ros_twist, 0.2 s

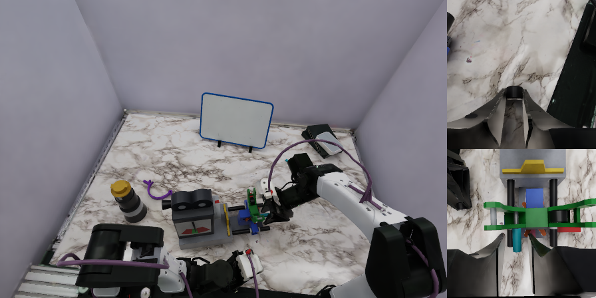R 234 -120 116, -20 74 -64, 97 25 -1, 31. L 96 -90 24, 39 -84 -37, -91 -42 0, 21. Camera -77 5 810, 63 4 -78, 9 -100 3

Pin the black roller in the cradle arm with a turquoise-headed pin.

right_twist: {linear: {x: 0.000, y: 0.000, z: 0.000}, angular: {x: 0.00, y: 0.00, z: 0.00}}
right_gripper: {position: 0.031}
left_twist: {linear: {x: -0.002, y: 0.001, z: 0.001}, angular: {x: 0.00, y: 0.00, z: 0.00}}
left_gripper: {position: 0.009}
